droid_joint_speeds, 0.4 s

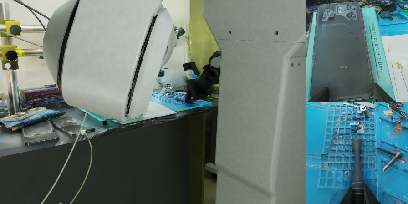R joints 26 -3 12 112 -7 -40 -13, 422 -139 16, 71 2 -71, 3 -100 -1, 12. L joints -23 34 -26 -130 41 34 -45, 390 153 139, 78 -3 -62, -8 -100 -5, 47. Camera -350 567 273, 79 -56 -25, -58 -82 0

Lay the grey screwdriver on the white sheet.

[-0.07, -0.20, 0.11, 0.11, 0.02, -0.15, 0.23, 1.00, -0.35, 0.10, -0.12, 0.10, -0.49, -0.64, 0.29, 0.84]
